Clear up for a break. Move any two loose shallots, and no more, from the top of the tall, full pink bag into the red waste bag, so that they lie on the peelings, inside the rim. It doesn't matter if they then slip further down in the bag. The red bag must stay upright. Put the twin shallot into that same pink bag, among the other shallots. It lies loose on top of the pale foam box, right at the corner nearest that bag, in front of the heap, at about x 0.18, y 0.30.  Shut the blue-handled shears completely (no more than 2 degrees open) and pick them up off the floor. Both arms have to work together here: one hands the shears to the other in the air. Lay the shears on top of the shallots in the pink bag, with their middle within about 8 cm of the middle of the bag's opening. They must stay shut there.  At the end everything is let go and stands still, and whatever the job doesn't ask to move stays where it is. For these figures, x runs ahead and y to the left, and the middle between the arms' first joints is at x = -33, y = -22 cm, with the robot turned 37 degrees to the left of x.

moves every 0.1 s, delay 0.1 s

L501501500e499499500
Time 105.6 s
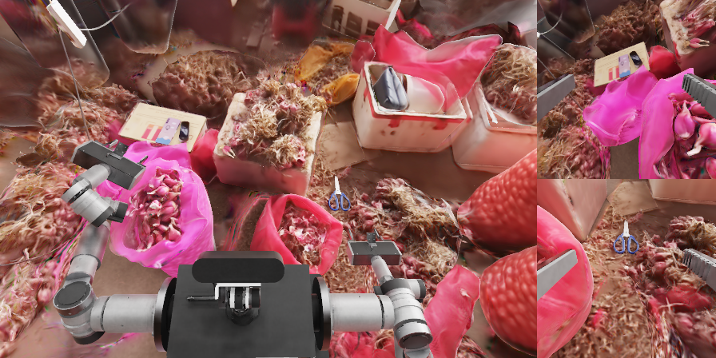C560 R594777357503561579600495499092e606757232 L398698392500561579586540469092e374711350

L503503500498500500500e498497500
L506507500494500499500e496495500
L510512499492499498500e494493500
L511516497490498497500e492492499
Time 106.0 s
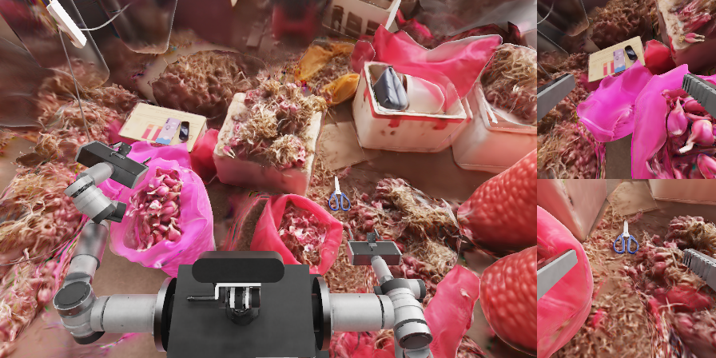C560 R594777357503561579600495499092e606757232 L400701392501567575587536467092e373710350

L511520494487497497500e491491499
L511524491485496496500e490489499
L510526488483494495500e489489498
L508527483481492496500e489488498
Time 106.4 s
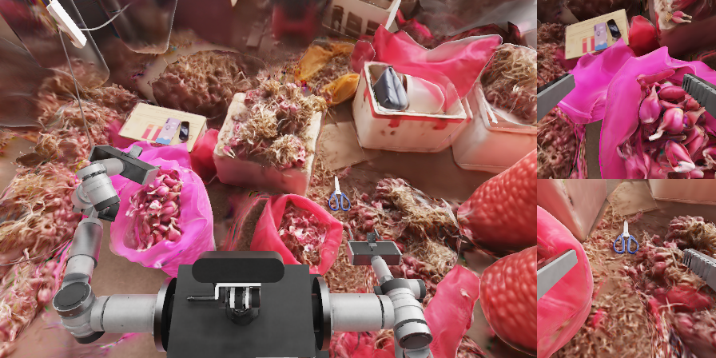C560 R594777357503561579600495499092e606757232 L406711389502581558592522467092e369706350

L505527479481490496500e489487498
L503525476481488496500e488488497
L502523474480487496500e489488497
L501519473481487497500e490489497
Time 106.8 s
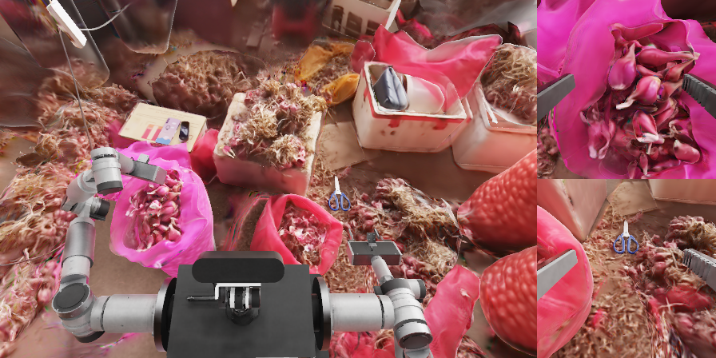C560 R594777357503561579600495499092e606757232 L408724379500595531598507480092e364702349

L500514474483487498500e491490497
L500510476485488498500e493491497
L500507480488490499500e494493498
L500504485491492500500e496494498
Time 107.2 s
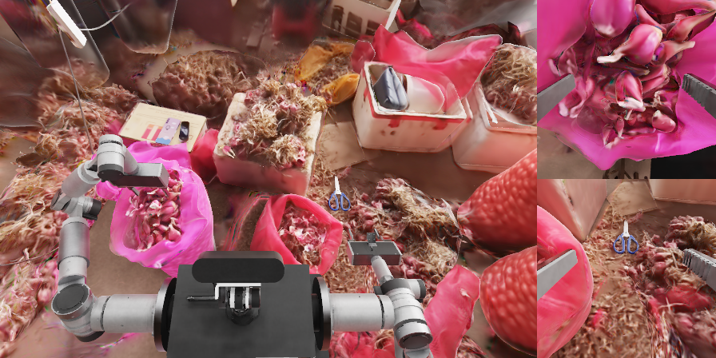C560 R594777357503561579600495499092e606757232 L409731367500600504600500501092e361698347

L499501491495496500500e497497499
L499499497e499499499
hold
hold
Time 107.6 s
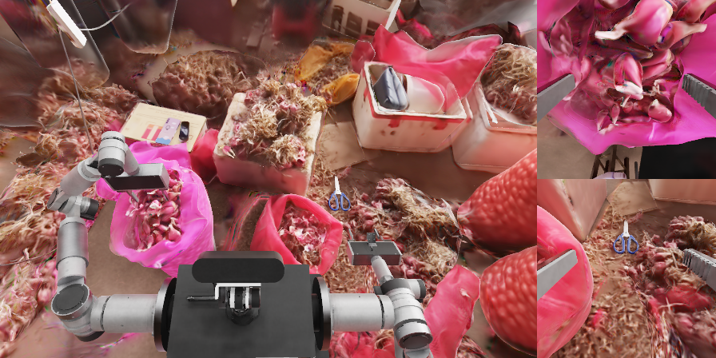C560 R594777357503561579600495499092e606757232 L409731365500600499600500506092e360697347

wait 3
L500506501500500500460
L500512501500500500460
L500514500500500500471e507523501
L500514501501500500484e509525501
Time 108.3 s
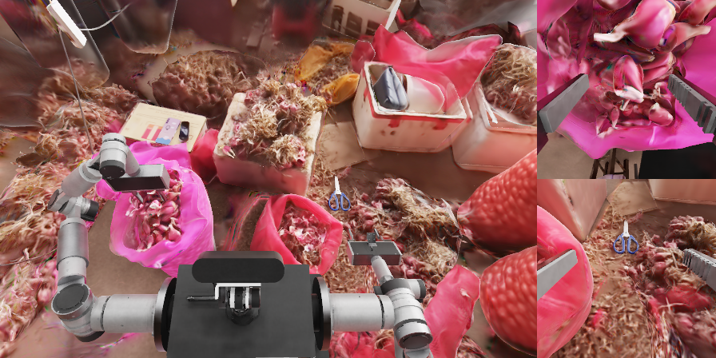C560 R594777357503561579600495499092e606757232 L409735366500600500600500506057e360700347

L501515501500500500494
L500513500
L500509500
L500506500e504510500
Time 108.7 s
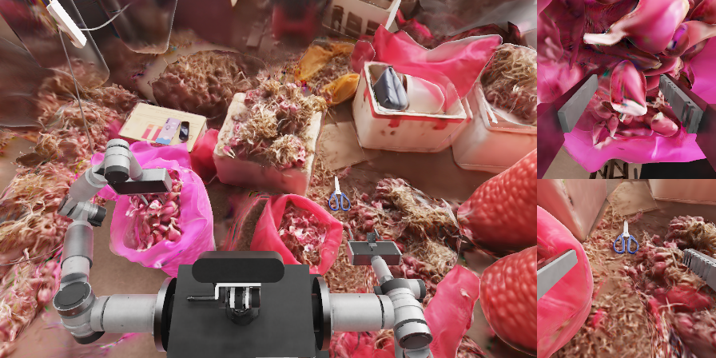C560 R594777357503561579600495499092e606757232 L409739366500600500600500506053e361706347

L500505500e505510500
L500503500500501500460
L500500500500501500460
L500500500500500500460
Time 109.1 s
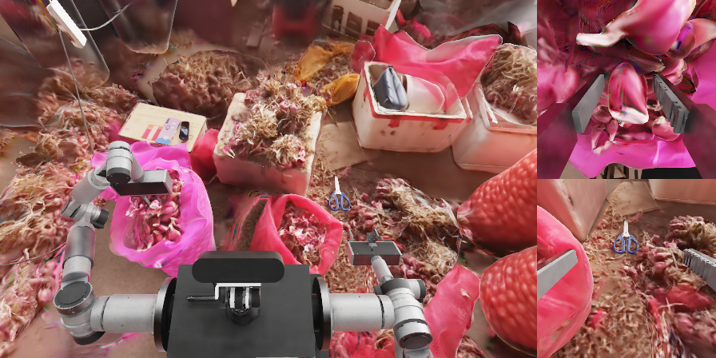C560 R594777357503561579600495499092e606757232 L409741366500600500600500506032e362709347

L500500500500500500469
L500500500501500500469
L500500500500500500469
L500494500
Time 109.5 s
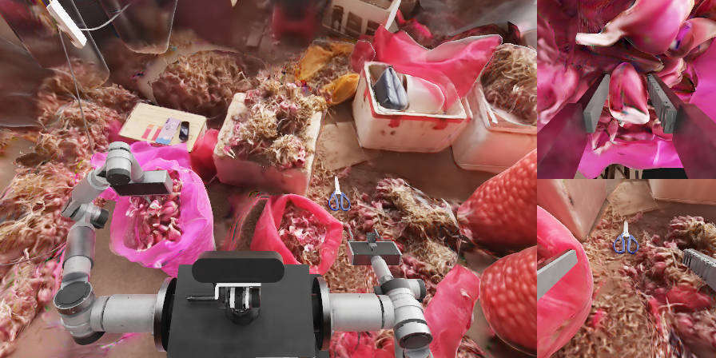C560 R594777357503561579600495499092e606757232 L409741366500600500600500505032e362709347

L500488500
L500486501
L500486500
L500486500
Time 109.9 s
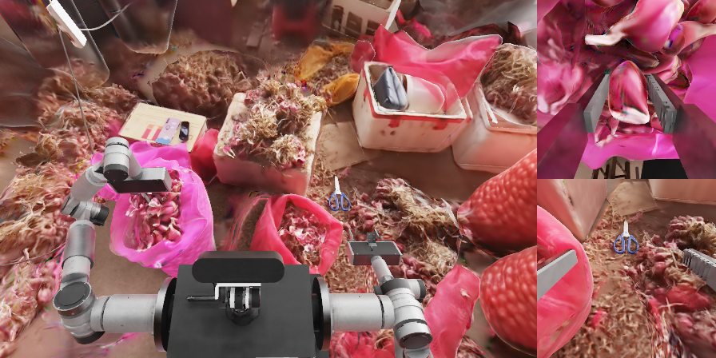C560 R594777357503561579600495499092e606757232 L409736366500600499600500505032e363705348

L500486500
L500488500
L500494500
hold
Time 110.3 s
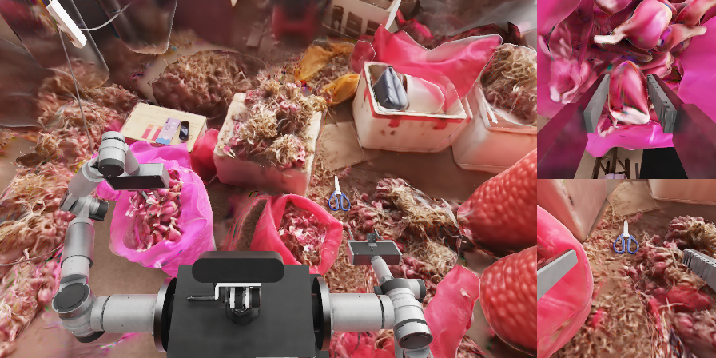C560 R594777357503561579600495499092e606757232 L409732366500600499600500505032e364702349

hold
hold
L505499500501501499490e504501501
L521494500501505496490e515502506
L541488498501509492490e529502511
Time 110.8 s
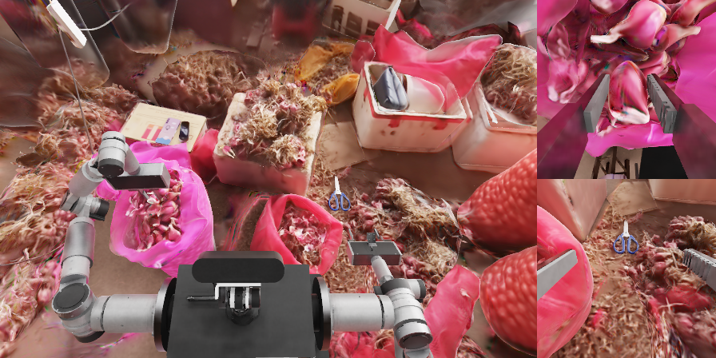C560 R594777357503561579600495499092e606757232 L413730366503600500600497502032e369702350

L558481494501513488490e542502513
L570475488501517486490e553501513
L576471480501519484490e561500510
L577467471500520483490e566498505
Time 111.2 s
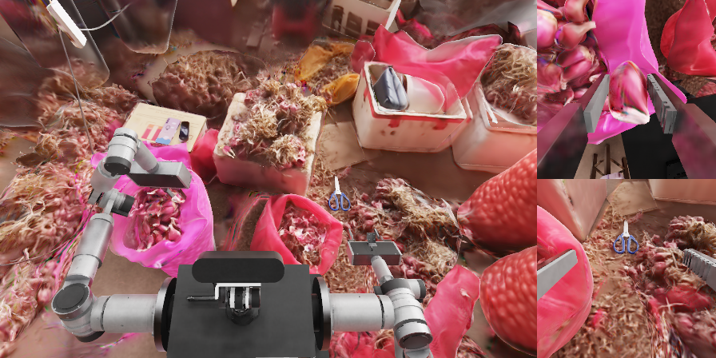C560 R594777357503561579600495499092e606757232 L441720361523597499595477479032e389702354

L574465464499521484490e567495500
L566465459498521485490e564493494
L556467457498519487490e558493490
L544472460498516489490e549493488
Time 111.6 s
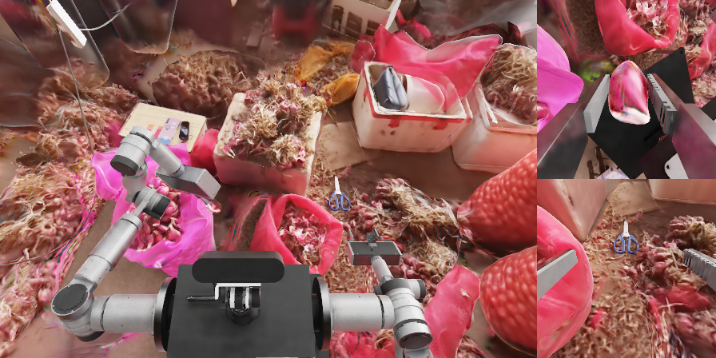C560 R594777357503561579600495499092e606757232 L468707346541590488579458456032e412701354

L531478468498513492490e536495489
L518487480499508495490e521496493
L506496493500503498490e507499497
hold
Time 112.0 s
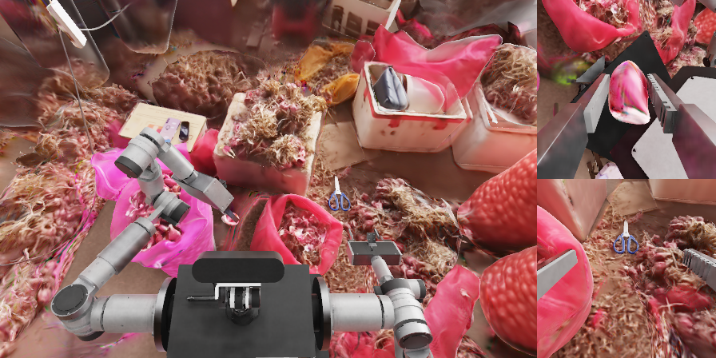C560 R594777357503561579600495499092e606757232 L479699335548585479567449445032e426699350

hold
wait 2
L503500499498499500490e501500500
L510501497495499500490e502502499
L519504496491498501490e503503499
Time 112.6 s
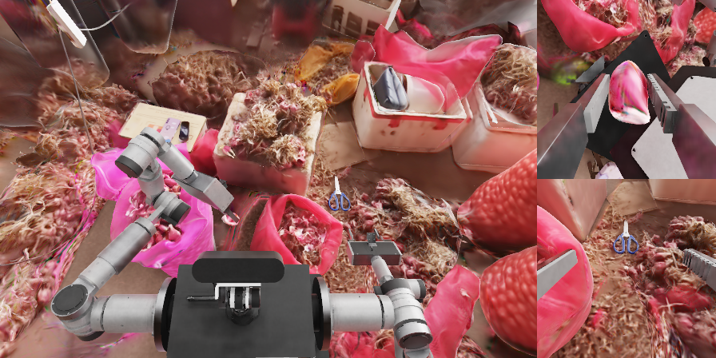C560 R594777357503561579600495499092e606757232 L481699335548585477567448447032e427699350

L529507495487497501490e504505498
L537510495485495501490e506507497
L544514497483493502490e507508496
L550520500481491503490e508509496
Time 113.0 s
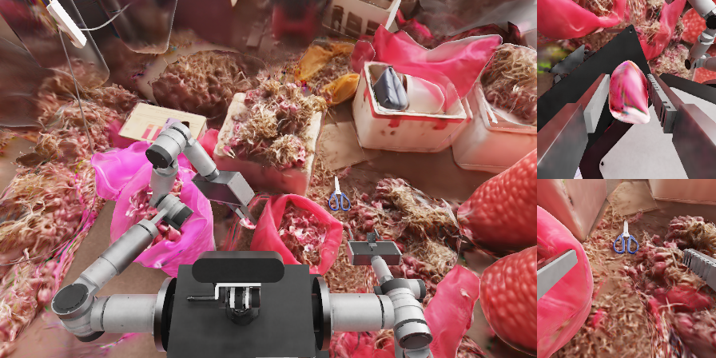C560 R594777357503561579600495499092e606757232 L494702333548580464571440462032e429702349

L554528504481488504490e509511495
L555536509482486505490e509512494
L555546514484484505490e509512494
L552557519487483506490e509512493
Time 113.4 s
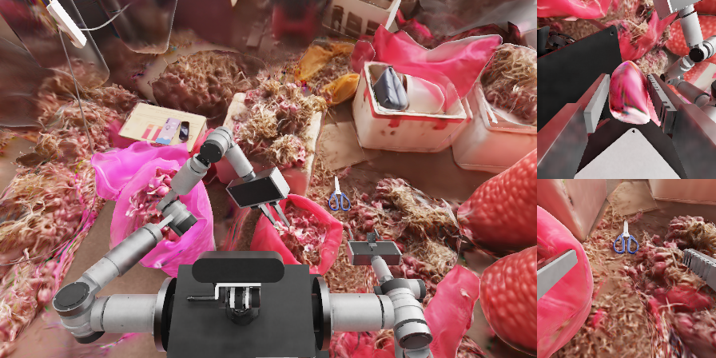C560 R594777357503561579600495499092e606757232 L521719337553570452579439498032e433706346

L546566523490482507490e510511493
L538571526492482508490e510511492
L529575528495483509490e511509492
L519576527498483509490e509510493
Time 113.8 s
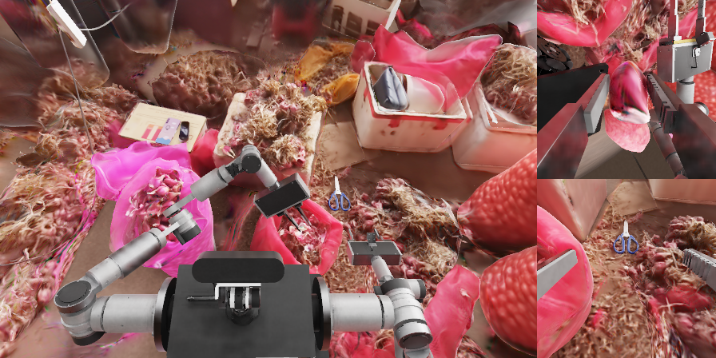C560 R594777357503561579600495499092e606757232 L536746347557570457582449525032e437711344

L510573527501485508490e506511493
L503567526502487507490e507508493
L498557522502489507490e507506494
L495546518503492506490e506504495
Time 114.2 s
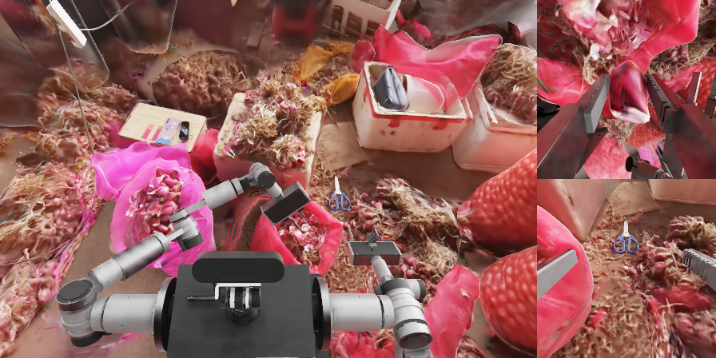C560 R594777357503561579600495499092e606757232 L539779359555578471580460545032e440715341

L496532513503495504490e504503496
L497518508502497502490e502502498
L499506502e500501500
hold
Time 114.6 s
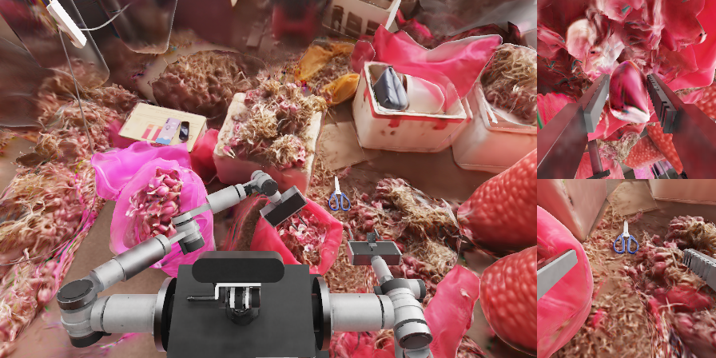C560 R594777357503561579600495499092e606757232 L538788363553582477580461546032e441716339

hold
hold
hold
L500499500500500500525
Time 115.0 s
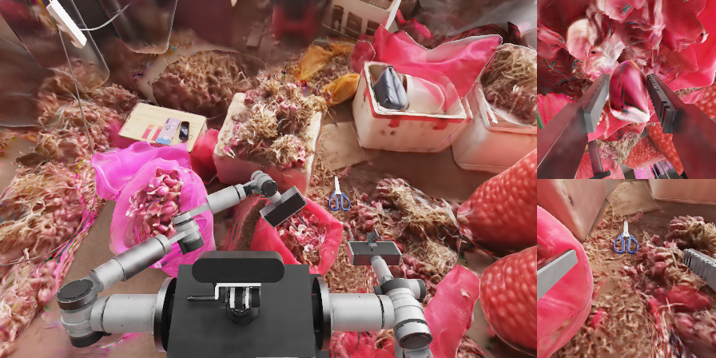C560 R594777357503561579600495499092e606757232 L538788363553582477580461546032e441716340

L500499501500500500525
L500499500500500500520
L500500500499500500507
hold
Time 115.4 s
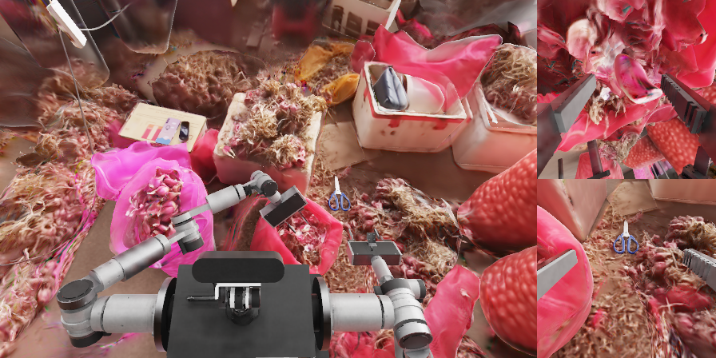C560 R594777357503561579600495499092e606757232 L538789363553581476580462547056e441716339

Le500505498
Le500505498
hold
hold
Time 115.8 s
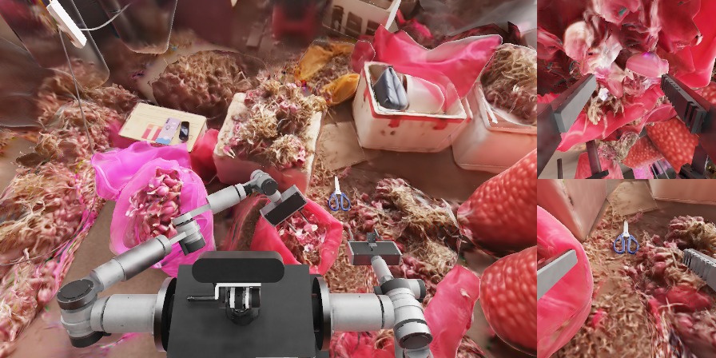C560 R594777357503561579600495499092e606757232 L538788363554581477579461547056e442716339

hold
hold
hold
hold
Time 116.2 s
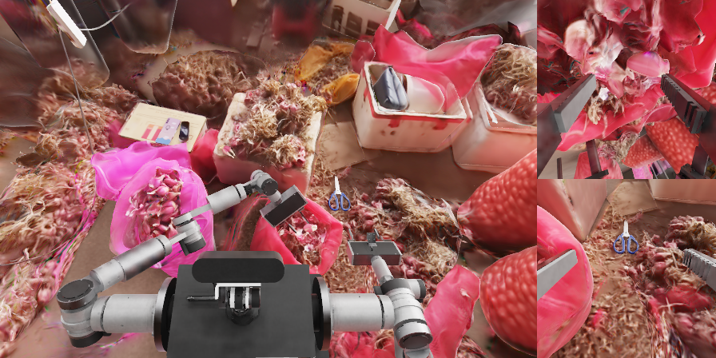C560 R594777357503561579600495499092e606757232 L538788364554581477579461547056e442716339

hold
L500496499501501500500e498502501
L501485496503506498500e497500502
L500471493505512496500e497496504
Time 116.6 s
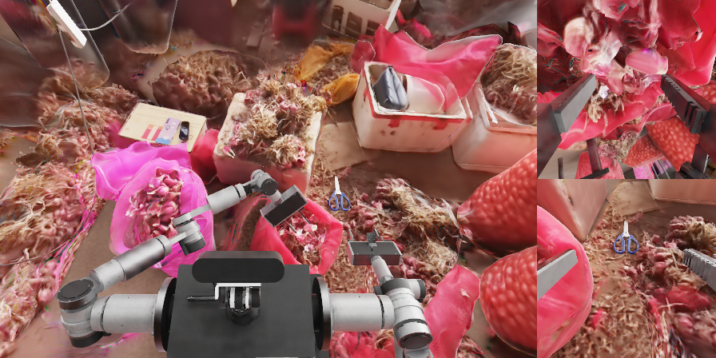C560 R594777357503561579600495499092e606757232 L539785362554581476581459543056e441716339

L498458490507518496500e497492505
L494448488510522495500e497489505
L489439488513525493500e493490507
L481435488516528493500e493488508
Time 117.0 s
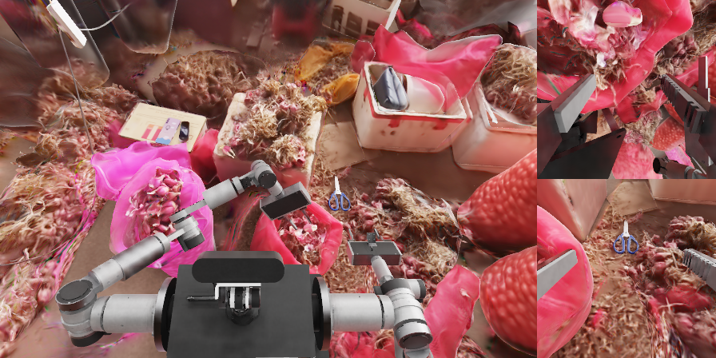C560 R594777357503561579600495499092e606757232 L536763356551580470585448508056e439712341

L473434490518530494500e493485508
L466435492521530494500e493484507
L460438494523529495500e491486507
L455443498524528497500e492484507
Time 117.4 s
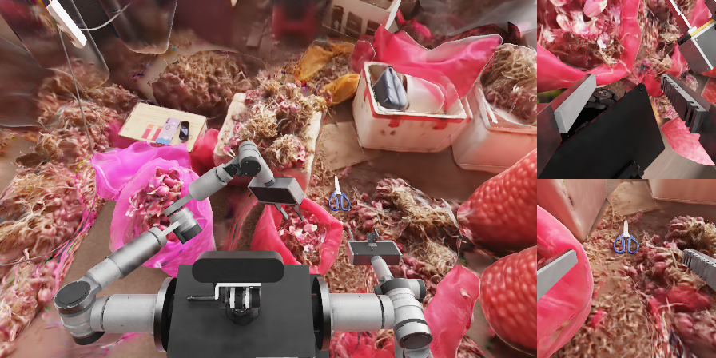C560 R594777357503561579600495499092e606757232 L524738353546584472574446460056e437707344

L453448501525526498500e493484506
L452455502524523499500e493486505
L454462504522520500500e493488505
L459468506520516500500e494489504
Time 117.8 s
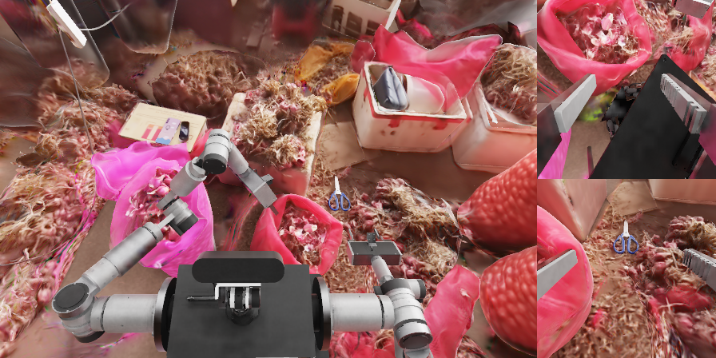C560 R594777357503561579600495499092e606757232 L504717353541591488548467419056e434701347

L466475506517512501500e495491503
L474483504513508501500e497493502
L485490502507504501500e498496501
L495497501e499498500
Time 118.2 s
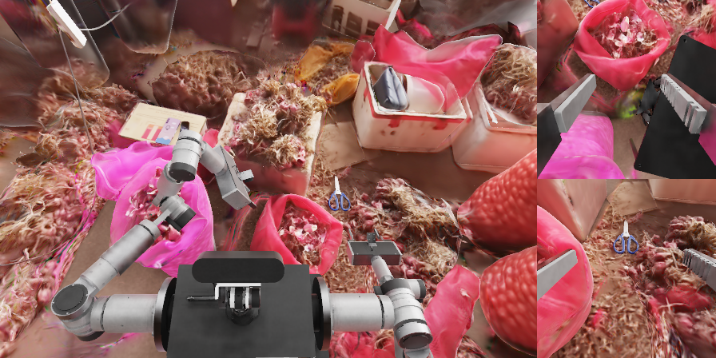C560 R594777357503561579600495499092e606757232 L490707355539592503533489406056e431697348

hold
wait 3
L497501503501501500500e496501502
L487504511504501500500e487503506
L474508521507502501500e474506510
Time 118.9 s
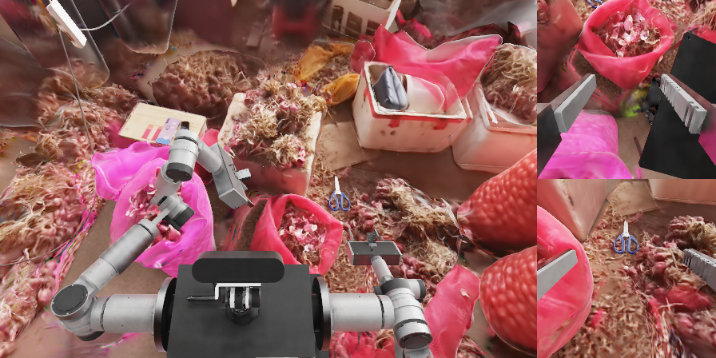C560 R594777357503561579600495499092e606757232 L487707357539592505533492406056e427698350

L462512528509503503500e463508513
L451516531511503505500e453509513
L441519531512504508500e444509511
L434521528512505510500e438509507
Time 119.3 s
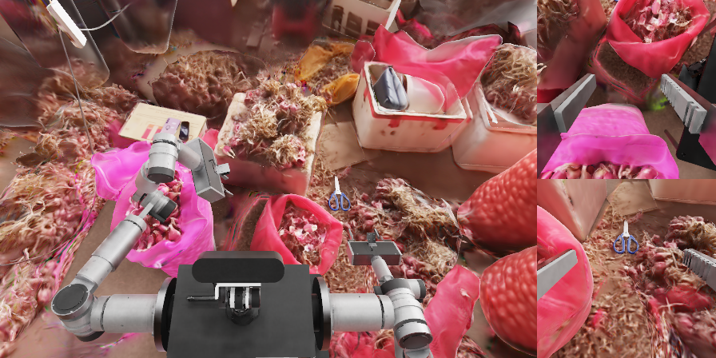C560 R594777357503561579600495499092e606757232 L470712368533593517528507404056e412700354

L429522522511506511500e434508502
L427523515510507513500e434507497
L429523508508508515500e437504492
L434521502506508515500e442501488
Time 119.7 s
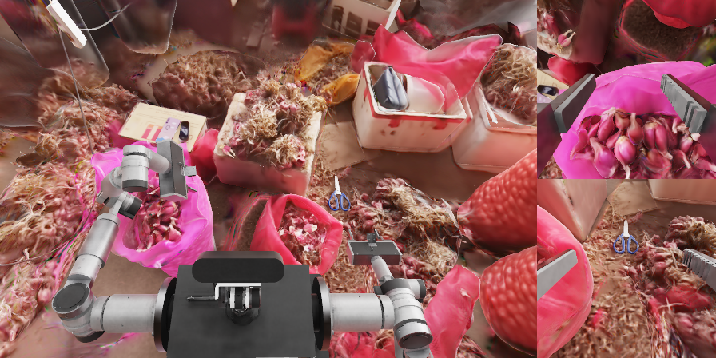C560 R594777357503561579600495499092e606757232 L440722376519594529513527405056e385703354

L441517497505507513500e449500485
L451514494503506511500e458499485
L464511494501504509500e470498488
L479506496500502505500e483499493
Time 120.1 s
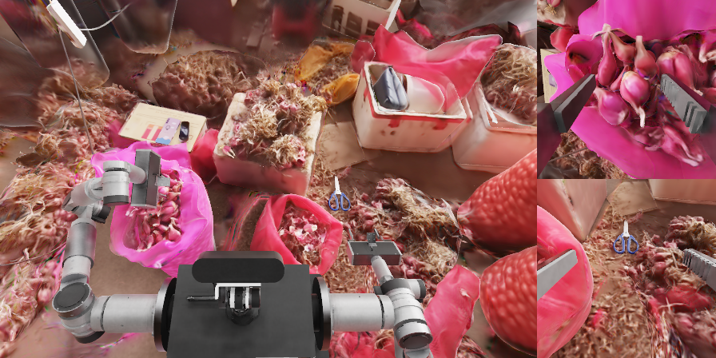C560 R594777357503561579600495499092e606757232 L414729375503594534496534406056e364703349

L492502498e493500497
hold
hold
hold
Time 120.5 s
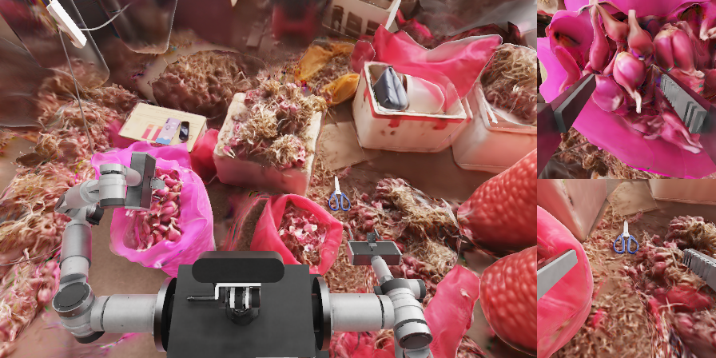C560 R594777357503561579600495499092e606757232 L413730374502594534495534406056e361704347

hold
L500506502500500500492
L501511504500501500492
L501513505
L501513505e509521500
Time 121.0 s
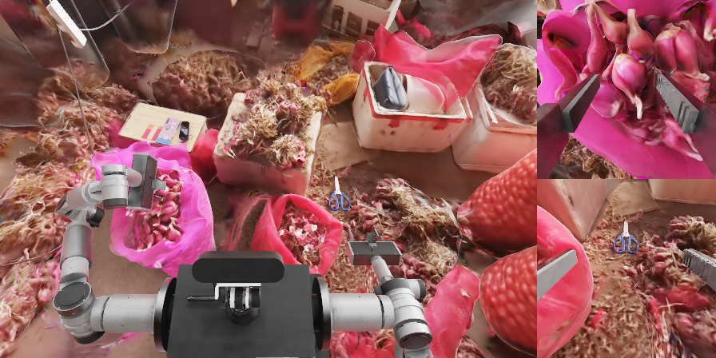C560 R594777357503561579600495499092e606757232 L413734375503594534494534406049e361707347

L501513504e511523500
L502513504
L501510504
L500507502
